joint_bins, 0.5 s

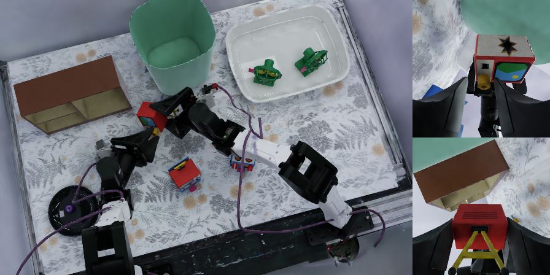R joints 41 123 81 17 2 100, 449 115 132, 72 55 -43, -42 -14 -90, 76. L joints -5 99 32 46 30 -101, 396 160 118, 77 -55 -31, 45 14 88, 39. Camera 57 88 1387, 22 -6 -97, -27 -96 0

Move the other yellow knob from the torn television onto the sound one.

128 128 128 128 127 128 98 127 128 127 129 124 127 0
